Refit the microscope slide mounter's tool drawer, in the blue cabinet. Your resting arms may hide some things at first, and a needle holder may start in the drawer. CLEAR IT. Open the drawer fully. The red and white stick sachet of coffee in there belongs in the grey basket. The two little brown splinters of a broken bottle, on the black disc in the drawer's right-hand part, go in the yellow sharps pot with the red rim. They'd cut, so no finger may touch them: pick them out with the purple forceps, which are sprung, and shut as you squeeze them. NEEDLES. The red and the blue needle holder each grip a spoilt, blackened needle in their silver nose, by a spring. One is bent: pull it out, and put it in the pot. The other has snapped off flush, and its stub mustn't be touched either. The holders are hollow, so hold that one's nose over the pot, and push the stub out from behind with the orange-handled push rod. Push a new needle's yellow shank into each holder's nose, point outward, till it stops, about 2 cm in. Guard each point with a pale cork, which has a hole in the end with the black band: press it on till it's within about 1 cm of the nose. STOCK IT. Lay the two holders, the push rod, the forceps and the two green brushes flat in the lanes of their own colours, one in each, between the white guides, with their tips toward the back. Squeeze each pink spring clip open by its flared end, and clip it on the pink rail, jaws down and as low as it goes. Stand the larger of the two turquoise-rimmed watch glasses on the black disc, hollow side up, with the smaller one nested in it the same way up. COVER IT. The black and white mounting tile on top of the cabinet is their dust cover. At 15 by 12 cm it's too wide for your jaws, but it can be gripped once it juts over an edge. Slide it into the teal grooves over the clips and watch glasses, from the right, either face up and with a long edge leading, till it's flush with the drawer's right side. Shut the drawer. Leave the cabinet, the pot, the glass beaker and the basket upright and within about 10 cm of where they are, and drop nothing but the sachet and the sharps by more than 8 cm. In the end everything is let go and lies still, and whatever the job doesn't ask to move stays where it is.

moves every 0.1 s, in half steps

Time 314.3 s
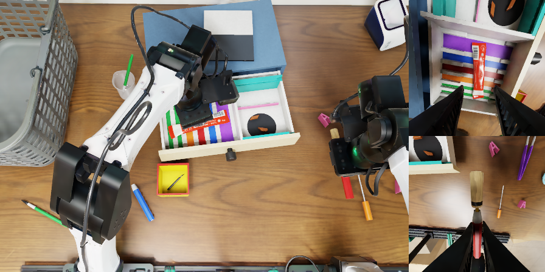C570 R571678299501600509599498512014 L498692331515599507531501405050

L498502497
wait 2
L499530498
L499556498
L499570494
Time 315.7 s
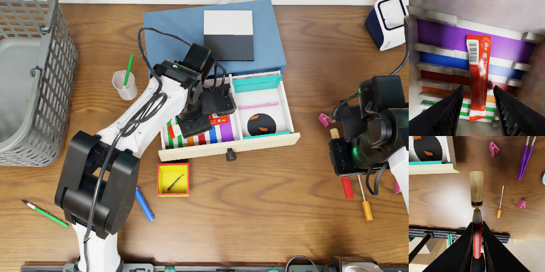C570 R571678299501600509599498512014 L497706331515599506531501405050

L503510496
L502510495
L503510496
L502508495
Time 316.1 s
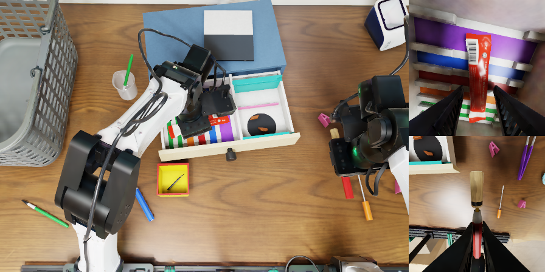C570 R571678299501600509599498512014 L497707331515599506531501405050

L501504497
L499502498500498500460
L500500500500498500460
L500500500500498500472
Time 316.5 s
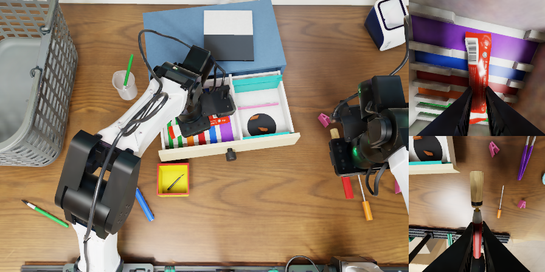C570 R571678299501600509599498512014 L497708331515599505532500405022

L500500500500500500479
L500500500500500500479
L500500500500500500479
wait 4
R498458501514500501490 L500470500
R498414501528500500490 L500440500
